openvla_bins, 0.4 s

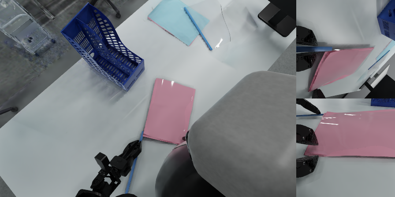R 187 201 817, -69 2 72, 70 29 66, 23. L -46 217 806, 55 -57 61, 79 12 -60, 12. Camera 860, 0 -22 -98

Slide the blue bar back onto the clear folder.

128 128 128 128 128 128 62 128 128 128 128 128 128 0
